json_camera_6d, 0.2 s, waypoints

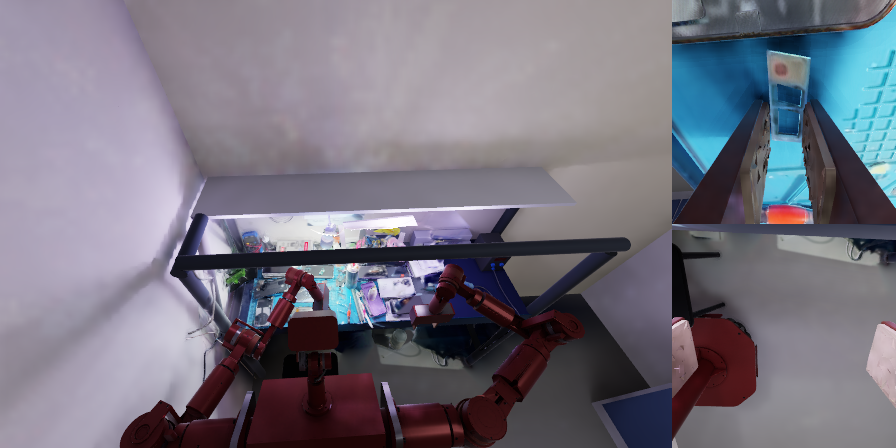R 349 399 1048, 0 67 74, 100 -6 5, 74. L -36 405 1219, 26 66 70, 5 -74 67, 13. Camera 1186, 0 -68 -73
{"right": {"position": [0.349, 0.399, 1.048], "rotation": [-0.077, -0.742, 0.666, 0.997, -0.059, 0.049], "gripper": 0.074}, "left": {"position": [-0.036, 0.405, 1.219], "rotation": [-0.965, 0.140, 0.223, 0.049, -0.737, 0.674], "gripper": 0.013}}

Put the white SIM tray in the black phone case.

{"right": {"position": [0.349, 0.399, 1.048], "rotation": [-0.076, -0.742, 0.666, 0.997, -0.058, 0.049], "gripper": 0.074}, "left": {"position": [-0.036, 0.394, 1.207], "rotation": [-0.965, 0.141, 0.222, 0.047, -0.737, 0.674], "gripper": 0.009}}
